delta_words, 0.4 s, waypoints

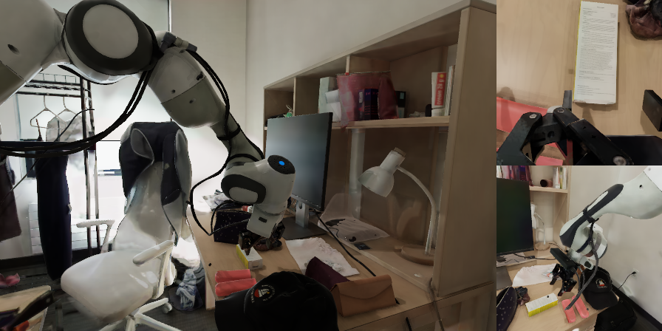R 33 360 759, -14 85 50, 91 -9 40, 72. Camera 432, 0 12 99, 100 -1 0

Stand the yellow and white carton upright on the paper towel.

R left 2 down 5 near 5 tipaway 2 cw 4 tipleft 6 open 1
